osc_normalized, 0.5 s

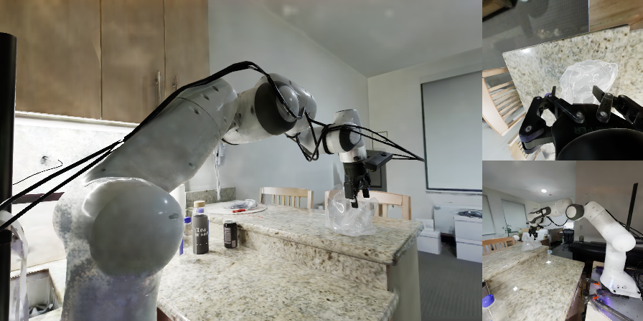R 830 -56 232, 29 -2 -96, -94 15 -29, 88. Camera -103 -344 381, 72 69 3, 69 -72 -3

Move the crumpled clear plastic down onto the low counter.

[0.000, -0.003, -0.001, 0.000, 0.000, 0.000, -1.00]
